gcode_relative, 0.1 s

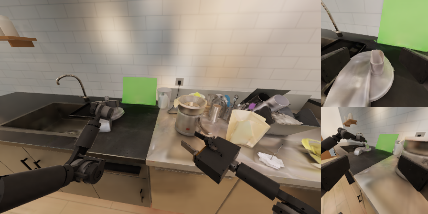R 496 -54 201, 64 76 -9, 77 -64 0, 86. L 799 553 171, 87 36 -34, 38 -92 1, 86. Base. Head 11 28. Camera 141 15 544, 86 17 -48, 20 -98 1

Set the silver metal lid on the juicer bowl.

T2 G91 G1 X11.5 Y2.7 Z-12.0
